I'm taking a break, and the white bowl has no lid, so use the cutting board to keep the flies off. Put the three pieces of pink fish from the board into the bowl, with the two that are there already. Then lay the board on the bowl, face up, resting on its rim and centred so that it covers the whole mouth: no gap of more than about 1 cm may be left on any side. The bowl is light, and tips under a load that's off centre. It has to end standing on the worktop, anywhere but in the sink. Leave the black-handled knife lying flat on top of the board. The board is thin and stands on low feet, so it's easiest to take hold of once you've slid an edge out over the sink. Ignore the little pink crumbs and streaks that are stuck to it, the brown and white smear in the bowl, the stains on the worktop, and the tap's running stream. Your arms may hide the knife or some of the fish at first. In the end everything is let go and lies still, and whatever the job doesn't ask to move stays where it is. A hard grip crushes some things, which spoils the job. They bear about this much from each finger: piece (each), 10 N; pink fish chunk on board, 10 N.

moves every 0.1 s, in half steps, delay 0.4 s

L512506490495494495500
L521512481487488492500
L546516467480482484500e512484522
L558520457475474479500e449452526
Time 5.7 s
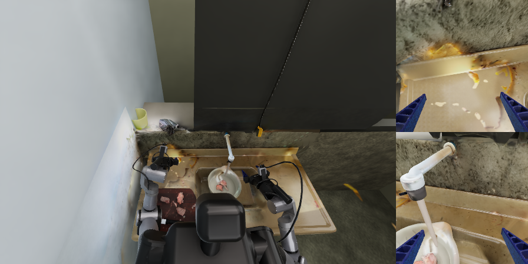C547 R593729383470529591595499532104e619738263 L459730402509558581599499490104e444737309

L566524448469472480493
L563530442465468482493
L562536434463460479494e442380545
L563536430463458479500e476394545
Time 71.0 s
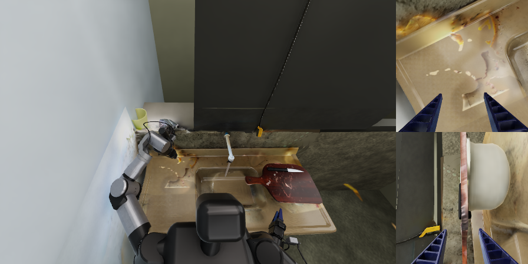C547 R630745323554504584496600497045e621696220 L464725398514593535593500464059e426681323

hold
hold
hold
hold
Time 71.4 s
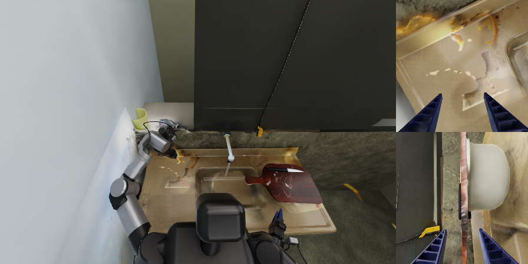C547 R630745322554505584496600497045e621696220 L464725398514593535593500464059e426681323

hold
hold
hold
hold
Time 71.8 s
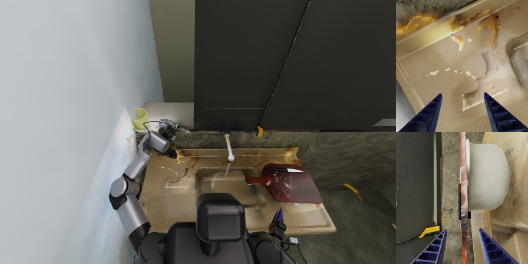C547 R630745322554505584496600497045e621696220 L464725398514593535593500464059e426681323

hold
hold
hold
hold
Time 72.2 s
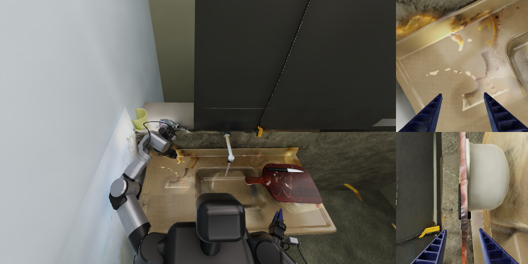C547 R630745322554505584496600497045e621696220 L464725398514593535593500464059e426681323

done
